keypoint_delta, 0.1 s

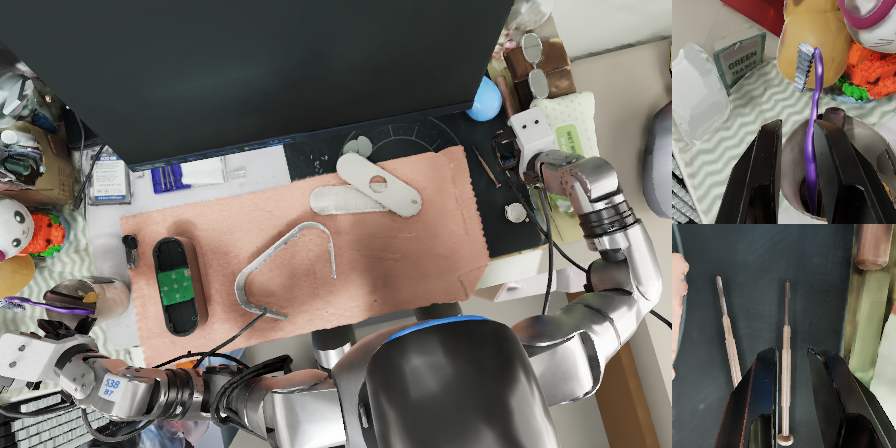R 322 713 186, -9 91 39, 93 -6 36, 15. L -438 575 -107, -83 45 32, 40 10 91, 17. Camera 743, 0 100 8, 100 0 0

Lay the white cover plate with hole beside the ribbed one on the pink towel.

R500497500502500501493501498 L500500500502500504498500496
